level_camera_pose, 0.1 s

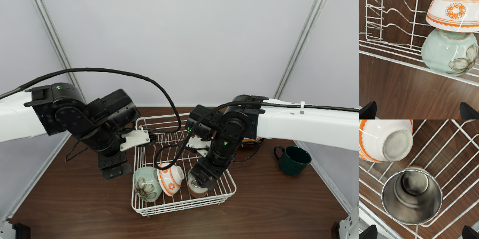R 90 436 278, -12 99 10, 64 0 76, 92. L -164 387 300, 8 94 34, 31 30 -90, 92. Camera 582, 0 63 77, 100 0 0
R523609319488599510564500576092 L459597325508594534531530410092

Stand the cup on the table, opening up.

R519606320484598514564500577093 L459597325510593534531530410093
